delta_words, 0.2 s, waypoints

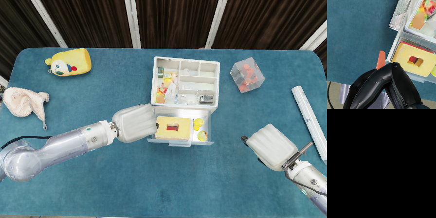R 266 644 115, -21 97 -15, -59 0 81, 39, tips -26 96 112, -44 129 133, -38 81 81, -50 80 67, -57 81 48. L -62 628 184, 5 100 1, 96 -5 27, 10, tips 12 96 108, 35 110 137, 32 78 86, 43 79 71, 57 78 60. Camera 863, 0 93 36, 100 0 0

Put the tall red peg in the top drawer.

R down 1 tipleft 1 open 7t500500499i500499500 L right 60 tipaway 11 cw 6 tipleft 3 close 10
